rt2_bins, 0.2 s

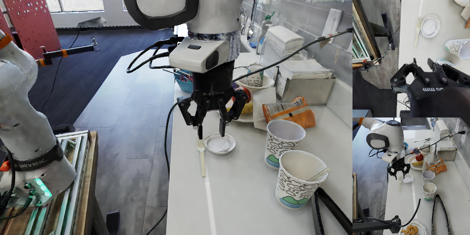R 442 -184 153, 3 0 -100, 99 -13 2, 46. Camera 292 -540 446, 17 82 -55, 97 -23 -4

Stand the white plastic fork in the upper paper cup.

0 125 130 114 157 126 123 122
